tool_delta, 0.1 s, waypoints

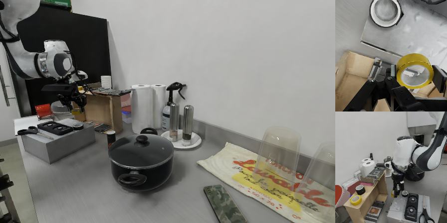R -464 274 824, 1 97 24, -100 0 6, 50. Camera 441, 1 30 95, 100 -3 0

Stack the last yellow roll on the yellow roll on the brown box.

R438574429509504539460
